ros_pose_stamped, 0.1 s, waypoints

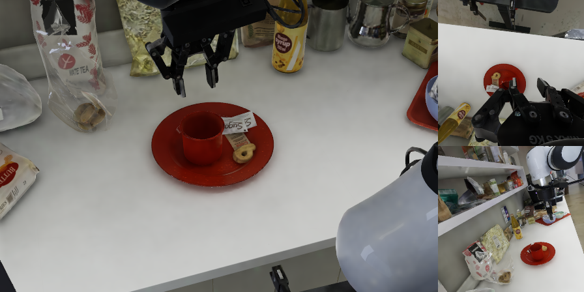R 423 169 308, -2 -8 -100, -16 98 -7, 46. Camera -273 323 861, 69 -19 -69, -27 -96 0
pose: {position: {x: 0.4230, y: 0.1692, z: 0.3080}, orientation: {x: 0.079, y: -0.996, z: 0.037, w: 0.012}}
gripper: {position: 0.0463}

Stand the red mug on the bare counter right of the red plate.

pose: {position: {x: 0.4588, y: 0.1661, z: 0.2802}, orientation: {x: 0.094, y: -0.995, z: 0.035, w: 0.011}}
gripper: {position: 0.0458}
